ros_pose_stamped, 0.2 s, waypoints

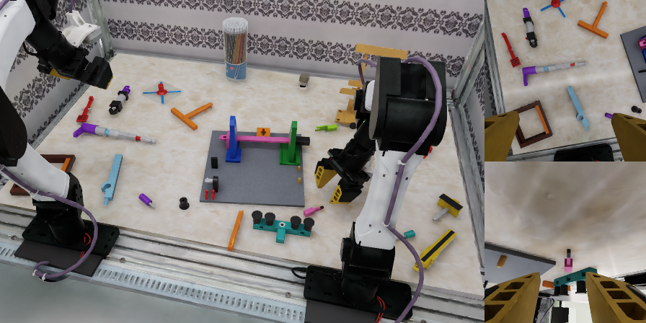R 213 -225 45, -29 39 -87, -77 -64 -3, 44. L 239 331 249, 43 -9 -90, -18 -98 1, 92. Camera -433 -181 755, 69 17 -70, 23 -97 -1
right_pose: {position: {x: 0.2130, y: -0.2255, z: 0.0448}, orientation: {x: -0.878, y: 0.408, z: 0.220, w: 0.119}}
right_gripper: {position: 0.0443}
left_pose: {position: {x: 0.2388, y: 0.3306, z: 0.2488}, orientation: {x: 0.971, y: -0.085, z: 0.222, w: 0.026}}
left_gripper: {position: 0.0924}

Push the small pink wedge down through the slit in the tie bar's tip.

right_pose: {position: {x: 0.2074, y: -0.2276, z: 0.0429}, orientation: {x: -0.880, y: 0.402, z: 0.225, w: 0.113}}
right_gripper: {position: 0.0452}
left_pose: {position: {x: 0.2323, y: 0.3331, z: 0.2482}, orientation: {x: 0.973, y: -0.084, z: 0.215, w: 0.020}}
left_gripper: {position: 0.0930}
